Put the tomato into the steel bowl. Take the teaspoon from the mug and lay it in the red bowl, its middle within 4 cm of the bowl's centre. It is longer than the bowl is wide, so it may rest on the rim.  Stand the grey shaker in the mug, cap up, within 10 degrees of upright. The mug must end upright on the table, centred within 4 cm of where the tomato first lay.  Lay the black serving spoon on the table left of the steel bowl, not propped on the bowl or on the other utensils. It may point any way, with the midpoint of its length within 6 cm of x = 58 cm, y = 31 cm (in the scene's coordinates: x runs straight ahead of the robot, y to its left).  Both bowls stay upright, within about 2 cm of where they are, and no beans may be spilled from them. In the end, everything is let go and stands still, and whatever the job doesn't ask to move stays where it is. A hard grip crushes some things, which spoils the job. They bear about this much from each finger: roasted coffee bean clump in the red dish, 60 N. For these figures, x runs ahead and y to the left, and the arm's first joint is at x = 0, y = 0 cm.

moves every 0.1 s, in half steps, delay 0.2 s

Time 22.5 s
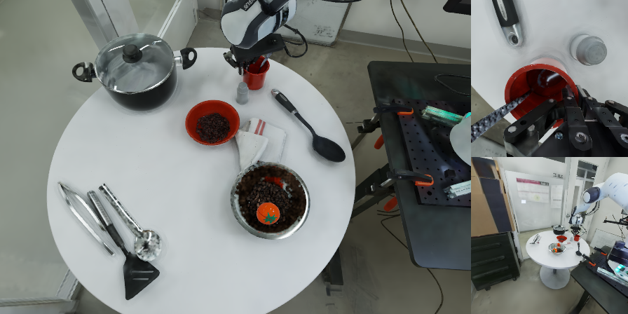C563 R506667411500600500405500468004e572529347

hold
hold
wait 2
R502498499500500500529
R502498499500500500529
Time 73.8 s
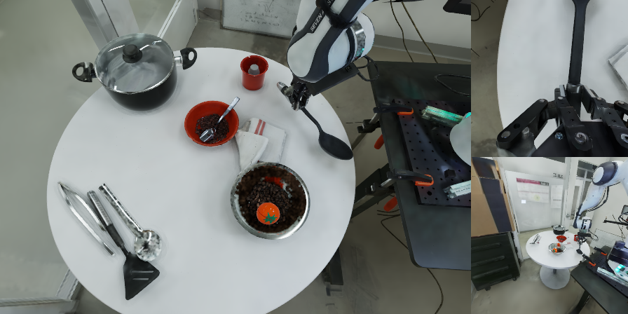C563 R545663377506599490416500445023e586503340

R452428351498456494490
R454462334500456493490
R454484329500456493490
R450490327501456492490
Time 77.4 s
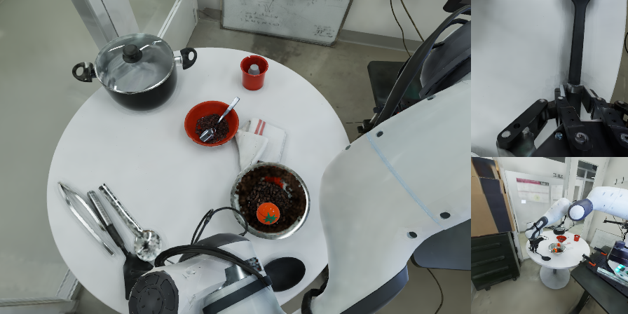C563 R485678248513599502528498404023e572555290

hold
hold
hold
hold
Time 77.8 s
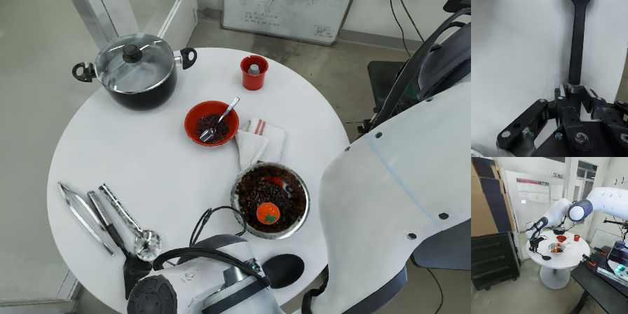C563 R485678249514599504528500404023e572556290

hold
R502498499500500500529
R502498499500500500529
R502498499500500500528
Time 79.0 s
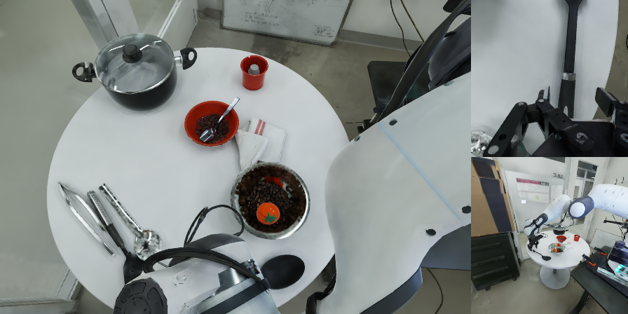C563 R482665247512599503528499404063e573549290

R526422515502500496510
R526458515
R524484515
R522496513
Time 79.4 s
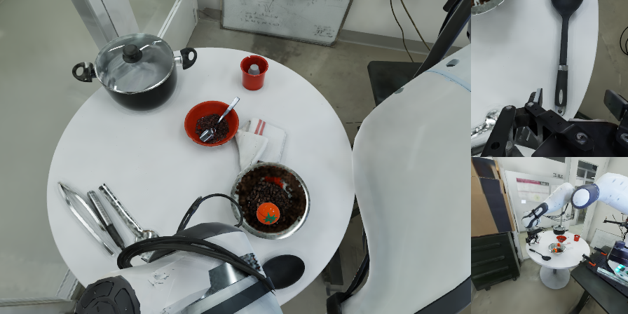C563 R482651247513599503528499404081e574539291

R520500513
R516498511
R512494509
R510494507
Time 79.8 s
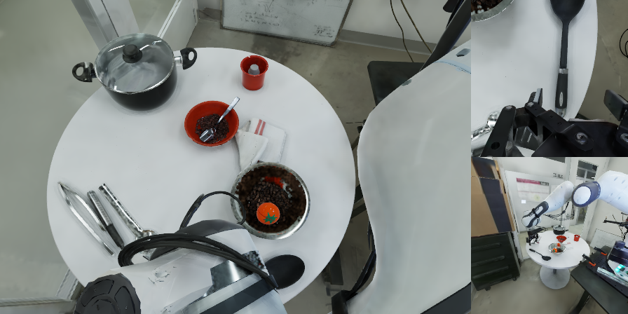C563 R484651248514599503528499404081e575537291

R506496505
R502500503
R498502501
R497504500
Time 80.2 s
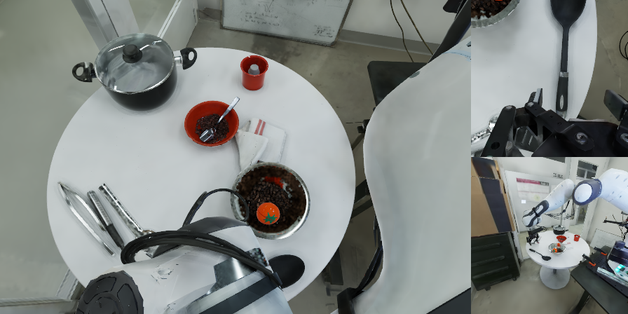C563 R485650248515599504528499404081e575535291

R497504500
R497502500
hold
hold
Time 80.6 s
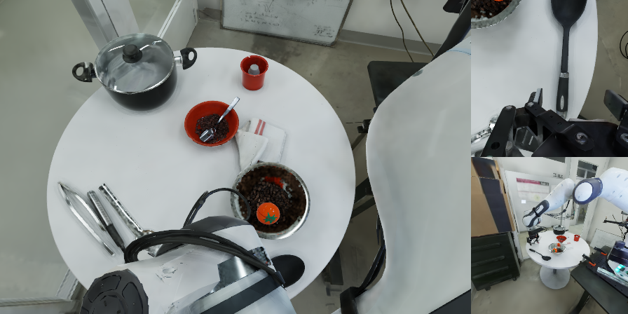C563 R485650249514599504528500404081e575534291

hold
hold
hold
hold
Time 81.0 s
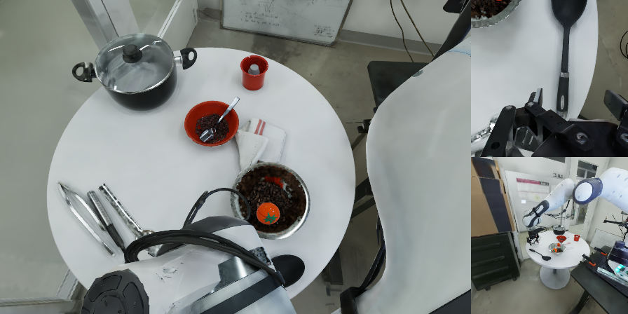C563 R485650249514599504528500404081e575534291

hold
hold
hold
hold
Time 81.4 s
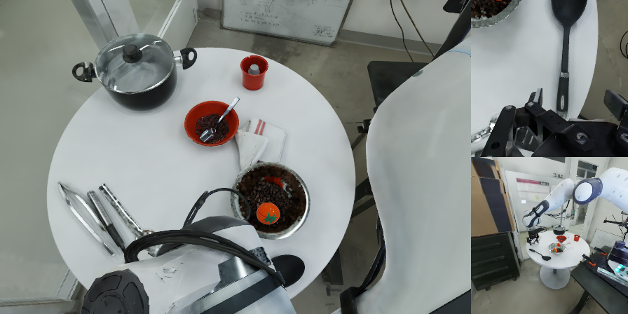C563 R485650249514599504528500404081e575534291

hold
hold
hold
hold
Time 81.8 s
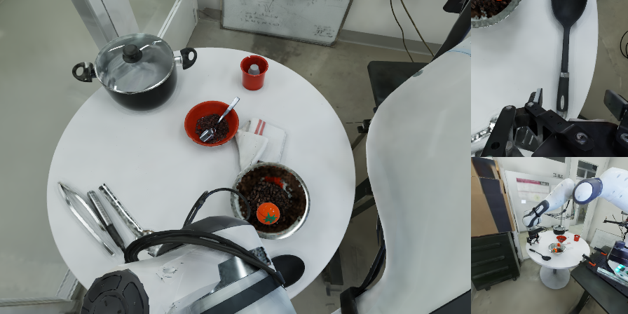C563 R485650249514599504528500404081e575534291

done
